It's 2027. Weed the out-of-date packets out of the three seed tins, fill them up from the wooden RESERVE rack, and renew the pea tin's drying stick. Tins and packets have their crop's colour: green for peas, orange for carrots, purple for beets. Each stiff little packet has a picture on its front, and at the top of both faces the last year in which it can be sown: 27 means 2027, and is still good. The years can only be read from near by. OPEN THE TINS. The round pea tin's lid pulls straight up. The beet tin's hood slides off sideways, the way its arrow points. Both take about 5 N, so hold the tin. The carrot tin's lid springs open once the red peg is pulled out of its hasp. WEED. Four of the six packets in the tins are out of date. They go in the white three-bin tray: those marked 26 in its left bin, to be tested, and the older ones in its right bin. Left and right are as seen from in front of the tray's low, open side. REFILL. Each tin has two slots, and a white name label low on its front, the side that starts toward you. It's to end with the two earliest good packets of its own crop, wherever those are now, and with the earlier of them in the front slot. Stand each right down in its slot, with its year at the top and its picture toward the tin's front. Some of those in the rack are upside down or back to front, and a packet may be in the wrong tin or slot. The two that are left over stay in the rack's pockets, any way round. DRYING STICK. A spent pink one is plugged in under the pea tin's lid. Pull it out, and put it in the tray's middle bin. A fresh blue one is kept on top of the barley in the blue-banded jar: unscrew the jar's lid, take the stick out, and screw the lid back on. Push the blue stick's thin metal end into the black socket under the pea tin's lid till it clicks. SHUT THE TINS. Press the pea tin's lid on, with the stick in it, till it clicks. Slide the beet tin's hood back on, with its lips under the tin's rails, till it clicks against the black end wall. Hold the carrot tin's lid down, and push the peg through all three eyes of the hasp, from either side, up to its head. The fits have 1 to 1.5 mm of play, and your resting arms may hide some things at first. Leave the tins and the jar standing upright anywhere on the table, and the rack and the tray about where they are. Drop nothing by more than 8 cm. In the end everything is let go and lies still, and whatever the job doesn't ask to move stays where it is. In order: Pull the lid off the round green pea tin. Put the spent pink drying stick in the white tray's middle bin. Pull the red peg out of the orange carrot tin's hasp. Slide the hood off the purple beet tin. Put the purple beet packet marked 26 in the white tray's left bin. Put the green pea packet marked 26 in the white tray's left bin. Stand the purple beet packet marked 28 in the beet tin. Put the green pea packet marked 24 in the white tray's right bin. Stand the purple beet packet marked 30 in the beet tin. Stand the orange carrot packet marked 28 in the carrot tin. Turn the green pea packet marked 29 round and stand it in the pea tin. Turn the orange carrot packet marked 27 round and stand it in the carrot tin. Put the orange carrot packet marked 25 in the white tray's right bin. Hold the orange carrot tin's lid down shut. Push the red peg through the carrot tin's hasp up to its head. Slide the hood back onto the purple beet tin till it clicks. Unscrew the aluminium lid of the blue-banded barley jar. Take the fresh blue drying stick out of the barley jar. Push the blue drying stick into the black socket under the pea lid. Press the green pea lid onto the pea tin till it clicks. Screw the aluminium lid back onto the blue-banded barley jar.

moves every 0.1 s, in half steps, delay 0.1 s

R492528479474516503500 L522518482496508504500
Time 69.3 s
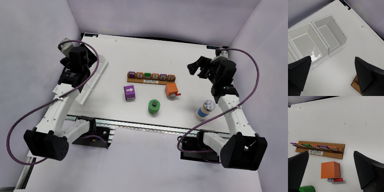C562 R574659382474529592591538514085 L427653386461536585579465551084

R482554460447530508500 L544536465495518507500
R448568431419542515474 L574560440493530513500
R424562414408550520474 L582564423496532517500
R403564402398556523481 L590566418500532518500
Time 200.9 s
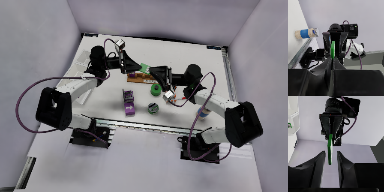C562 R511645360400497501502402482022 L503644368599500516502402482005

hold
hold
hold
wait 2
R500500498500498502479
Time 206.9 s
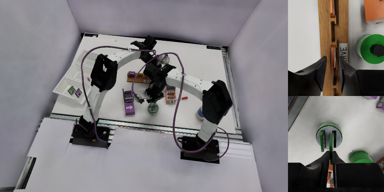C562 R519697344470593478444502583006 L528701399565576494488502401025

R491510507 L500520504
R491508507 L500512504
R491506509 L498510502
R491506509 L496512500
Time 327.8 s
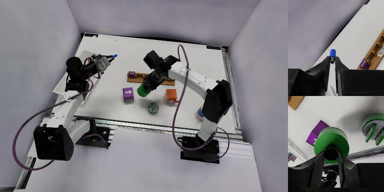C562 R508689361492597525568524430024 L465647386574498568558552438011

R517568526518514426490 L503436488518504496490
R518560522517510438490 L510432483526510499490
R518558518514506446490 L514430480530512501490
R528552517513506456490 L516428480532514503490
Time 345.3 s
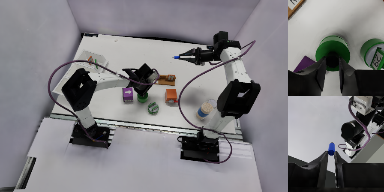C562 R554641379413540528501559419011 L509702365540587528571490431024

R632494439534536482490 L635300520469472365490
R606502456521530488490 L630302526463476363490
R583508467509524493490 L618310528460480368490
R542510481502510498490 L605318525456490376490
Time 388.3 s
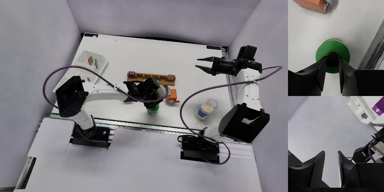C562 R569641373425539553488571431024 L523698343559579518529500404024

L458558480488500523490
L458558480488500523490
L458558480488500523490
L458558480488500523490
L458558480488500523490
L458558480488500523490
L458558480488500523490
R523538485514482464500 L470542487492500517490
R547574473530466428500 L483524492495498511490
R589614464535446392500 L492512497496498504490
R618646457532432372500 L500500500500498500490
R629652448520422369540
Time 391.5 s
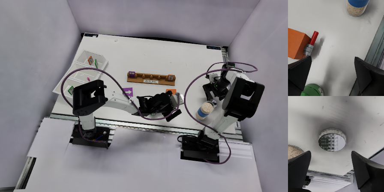C562 R615710356499600503595500532076 L554697336583546532534504406082

R503510492494496497500 L584482497511494453500
R503504494 L576482498511494457500
R502502496 L574478498511494457500
L574472498512494459500
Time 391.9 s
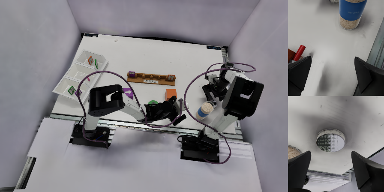C562 R616712355501600501594499534076 L563704334588533535535504407082

L576464498512496459500
L576456500512496459500
L573456502512496460500
L566460501510496463500
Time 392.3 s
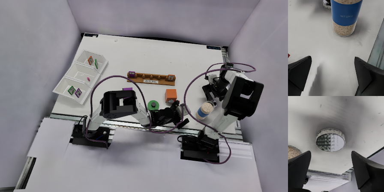C562 R616712355501600501594499534076 L570708332590524536537502407082

L560466500510498467500
L556468500511498471500
L552468500511498471500
L550468501509498473500
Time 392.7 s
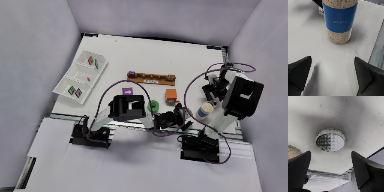C562 R616712355501600501594499534076 L577711331592513537537501407082

L546474499508500477500
L536470500508500481500
L528462503506500483500
L521458504506500485500
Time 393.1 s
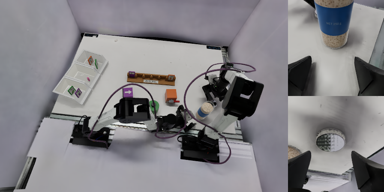C562 R616712355501600501594499534076 L580713330592509537537501407082

L521456504505500487500
L521460504505500487500
L519462504505498489500
L517466504505500491500
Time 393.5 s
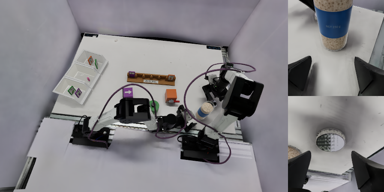C562 R616712355501600501594499534076 L582710330593505537537500407082

L508480503504500496500
L502492502
hold
hold
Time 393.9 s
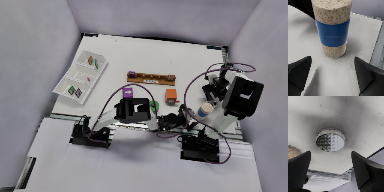C562 R616712355501600501594499534076 L583708331593503538538501407082

R502516496502502500500 L519502508
R503534492 L540506518498502504500
R501544490 L555504526
R504542496502502500500 L557518528499502508500
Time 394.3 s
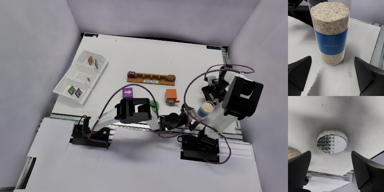C562 R615716353500600499594500534076 L589704331593498538538499407082

R505526506 L544532531499500512500
R507512511 L535538528499500512500
R507502511 L518542518498502514500
R507500511 L507536509497502512500
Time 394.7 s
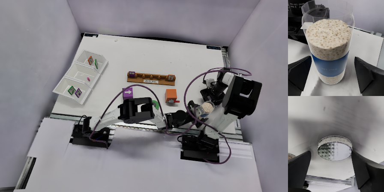C562 R615719352500600498594500534076 L596703335592498539539499408082

R507500509 L499532506497502512500
R507500511 L497530506499502510500
R505500510 L499526506499502508500
R505500510 L499524506499502508500
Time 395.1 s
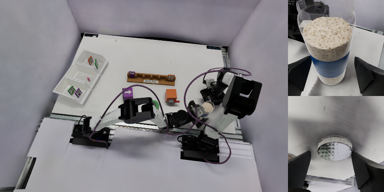C562 R615719352500600499594500534076 L596704335592499539539500408082

R505500508 L499524506499502506500
R505500506 L499520506
R505500506 L498512504
R505500506
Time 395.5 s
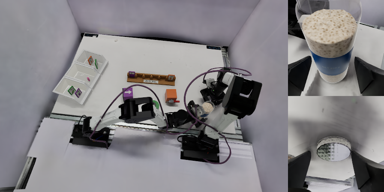C562 R615719353501600499594500534076 L595708336592503538538501408082

R505500506 L502494496
R505500506 L502492496
R503500506 L502494498
R503500506 L502494498
R503500506 L502494498
R505500506 L502494498
R505500506 L500494498
R505500506 L500494498
R503500506 L500494498
R503500506 L500496498
R505500506 L500494498
R505500506 L500494500
R505500506 L500496500
R503500506 L500496502
R503500506 L500496500
R504500504 L500496500
R506502503
R506502503
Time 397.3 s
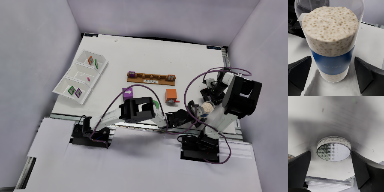C562 R615719353501600499594500534076 L596708336593502538538501407082

R506502503
R506502503
R506500503
R506500503
R506500503
R506502503
R506502503
R506500503502500500460 L500498500500500500460
R506500503502500500460 L500498500500500500460
R506502503502500500460 L500500500500500500460
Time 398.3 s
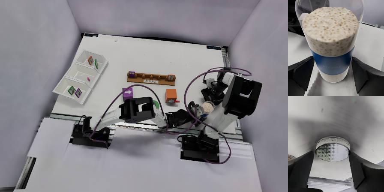C562 R615719353500600500594500534058 L596708336593502538538501407059

R504502502500498500460 L500498500500500500460
R504502502500498498460 L500500502500500500460
R504502502500498498460 L500500500500500500460
R501472494496498500490
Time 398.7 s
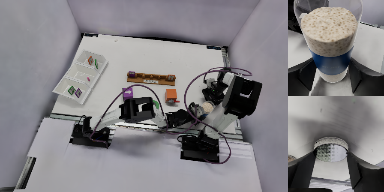C562 R615719353500600500594500534058 L596708336593502538538501407059

R497444486494500503490
R492402483492500503490
R487366477490500503490
R481334472490500503490
R476318464488500503490
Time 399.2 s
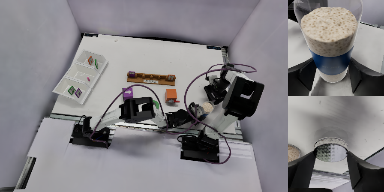C562 R616706355501600501594499534058 L596708336593502538538501407059

R457316452489504505490
R440318444489506505490
R416342431490510505490
R397362425492510505490
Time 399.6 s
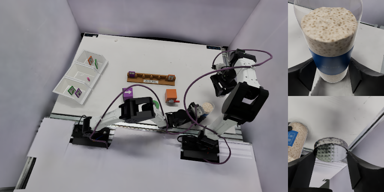C562 R614681356502600504594497533058 L596708336593502538538501407059

R393414403490508505490
R399454388489504505490
R420494390490502503490
R437518398490502503490
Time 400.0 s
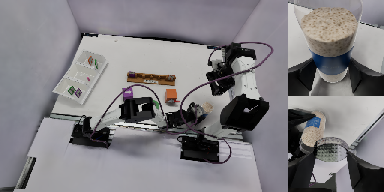C562 R600673346501600504594497534058 L596708336593502538538501407059

R458534424490502503490
R470540445492502503490
R481528470
R486512481
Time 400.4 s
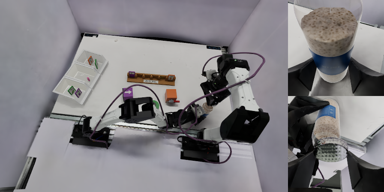C562 R596680336500600498594500534058 L596708336593502538538501407059

R489494491
R489490489
R488490483
R488490481
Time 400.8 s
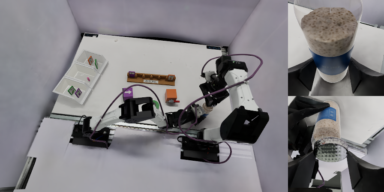C562 R596680337501600500594499534058 L596708336593502538538501407059

R488492483
R490494483
R494500485494502501490
R497502488494502501490
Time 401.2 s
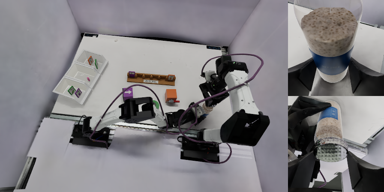C562 R594679336500600502594499534058 L596708336593502538538501407059

R499502492
hold
hold
hold
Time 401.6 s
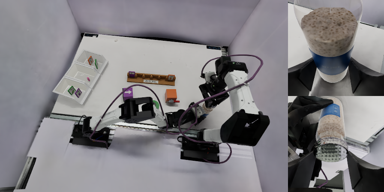C562 R594679335500600500594500533058 L596708336593502538538501407059

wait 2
R500506504
R501512506
R501516508
R501520508
R501520510
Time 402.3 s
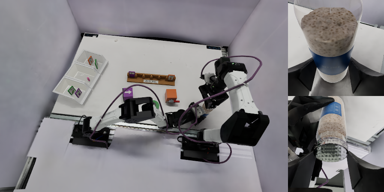C562 R594680334500600497594501533058 L596708336593502538538501407059

R501520510
R502514514506500499490
R501508508
R501502508
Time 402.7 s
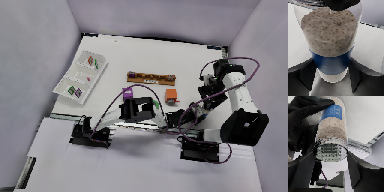C562 R594683334500600498594501533058 L596708336593502538538501407059

R501500508
R501500508
R501500508
R501500508
R501500508
R501500508
R501500508
R501500508
R501500506
R501500506
R501500506
R501500506
R501500506
R501500506
R501500506
R501500506
R500500504
R500500504
R502500504
R502500504
R500500504
R500500504
R498504504502540500490
R494508505502580500490
R492510505502618502490
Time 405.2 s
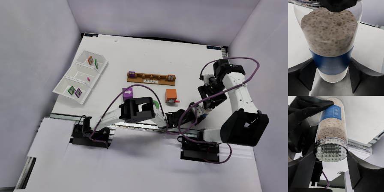C562 R594683335501600499597499523058 L595708336592502539539501408059

R489510505500642504490
R491510507500648504490
R493512509498648504490
R497510506496644504490
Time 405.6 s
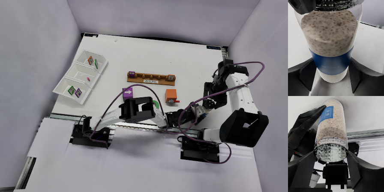C562 R593684335501600501592499460058 L595708337592502539539501408059

R499508506496642504490
R501504506498642504490
R503502506500642502490
R502502504500638502490
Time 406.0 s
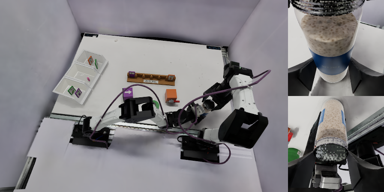C562 R593684336500600500549500413058 L595708337592502539539501408059

R506502501498632502490
R508502499498620502490
R508504497496610502490
R508504497496602502490
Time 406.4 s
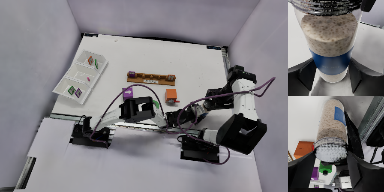C562 R593684336499600501497501400058 L595708337592502539539501408059

R510504497496596502490
R510504495496592502490
R510504495496588502490
R505504493496572500490
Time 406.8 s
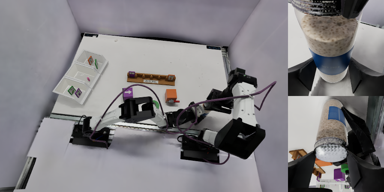C562 R593684336499600502462501408058 L595708337592502538538502408059

R505504491496558500490
R505504491496544500490
R505504493494536503490
R506504495494532503490 L496500502
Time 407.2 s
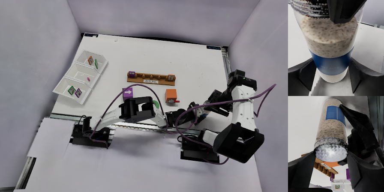C562 R593684336500600503450502413058 L596708336593502536536501407059

R506504495494528503490 L496500504
R505504493494526503490 L496500504
R505504493494524501490 L496500504
R505504493494522501490 L496500504
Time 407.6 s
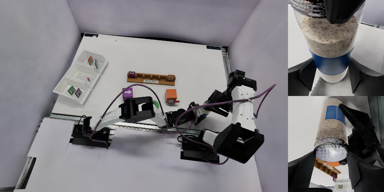C562 R593684336500600503446502416058 L596708336593502536536501407059

R505504493494518501490 L496500504
R505504493494514501490 L498500504
R503504492494510501490 L496500504
R503504492494508501490 L496500502
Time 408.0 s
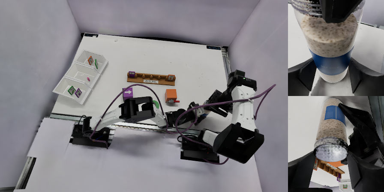C562 R593684336500600502442501419058 L596708336593502536536500407059

R503502494496504500490 L498500504
R501502494 L498500504
R501502494 L498500504
R501502494 L498500504
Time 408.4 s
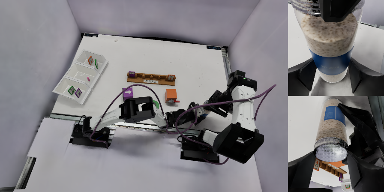C562 R593684336499600502440501420058 L596708336593502537537500407059

R501502494 L498500504
R501502494 L498500504
R502502496 L498500504
R502502496 L498500504
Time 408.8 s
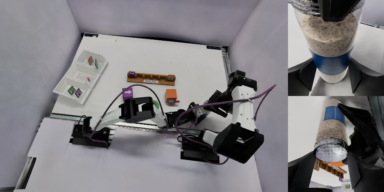C562 R593684336499600502440501420058 L596708336593502537537500407059

R502502496496500498519 L498500504500498500525
R502502496496500500519 L498500504500498500525
R502502496496500498519 L498500504500500500524
R491500495500486500500 L502500500500506500500
